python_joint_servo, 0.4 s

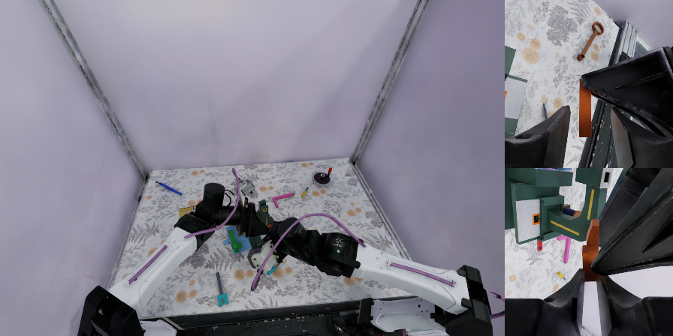R joints 59 71 65 -32 17 -73, 249 -36 245, 62 50 -60, 51 32 80, 13. L joints -31 82 65 -11 50 -17, 251 -3 253, 10 -95 -30, -76 -27 59, 42. Camera -95 53 879, 70 -5 -72, -9 -100 -2
right.servo_j([1.036, 1.247, 1.129, -0.563, 0.290, -1.267])
right.gripper.move(0.013)
left.servo_j([-0.547, 1.423, 1.136, -0.190, 0.873, -0.301])
left.gripper.move(0.042)

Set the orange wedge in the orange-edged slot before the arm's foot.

right.gripper.move(0.000)
left.servo_j([-0.546, 1.426, 1.112, -0.177, 0.873, -0.312])
